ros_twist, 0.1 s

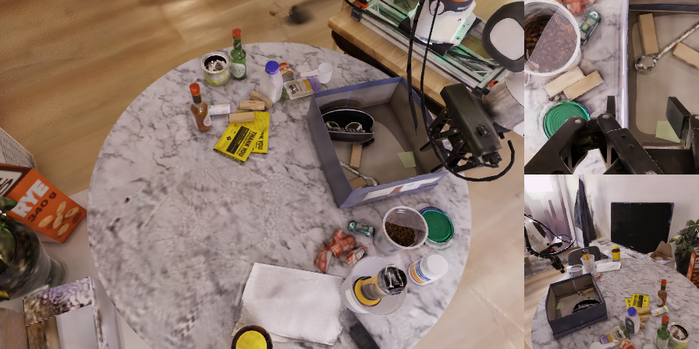R 469 278 200, 29 -18 -94, -49 -87 2, 53. Camera 1000 302 857, -31 -34 -89, -74 67 0

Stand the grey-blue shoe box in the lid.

twist: {linear: {x: 0.000, y: 0.000, z: 0.000}, angular: {x: 0.00, y: 0.00, z: 0.00}}
gripper: {position: 0.052}
